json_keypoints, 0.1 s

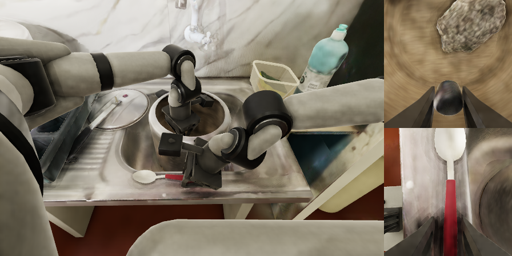R 288 73 15, 3 52 -85, 100 -7 -1, 30. L 457 92 -20, 1 0 -100, -79 -62 -1, 31. Base. Camera 63 61 419, 69 0 -72, 0 -100 0
{"right": {"points": [284.3, 11.1, 117.8, 262.8, 75.1, 15.6, 312.4, 71.8, 15.1]}, "left": {"points": [456.0, 92.9, 100.0, 437.4, 76.8, -20.1, 477.4, 108.1, -19.8]}, "base": [0.0, 0.0, 0.000]}

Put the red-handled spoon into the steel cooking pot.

{"right": {"points": [284.3, 11.5, 117.3, 269.3, 75.8, 15.4, 306.5, 73.2, 15.1]}, "left": {"points": [447.8, 93.4, 51.4, 429.8, 80.3, -68.5, 464.4, 106.7, -68.7]}, "base": [-0.1, 0.0, 0.000]}
